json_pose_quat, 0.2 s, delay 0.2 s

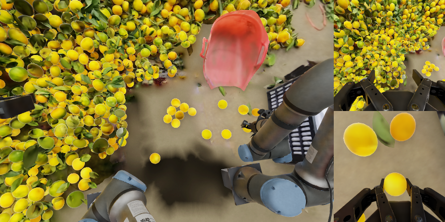R 255 -491 14, 6 -11 -99, -59 -80 6, 51. L 380 378 606, 49 -2 -87, -2 -100 0, 88. Camera 239 94 958, 20 -11 -97, -16 -98 8
{"right": {"position": [0.255, -0.491, 0.014], "rotation": [0.045, 0.948, -0.311, 0.046], "gripper": 0.051}, "left": {"position": [0.380, 0.378, 0.606], "rotation": [0.005, 0.968, -0.011, 0.252], "gripper": 0.088}}

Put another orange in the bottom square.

{"right": {"position": [0.249, -0.472, 0.080], "rotation": [0.043, 0.955, -0.291, 0.042], "gripper": 0.012}}
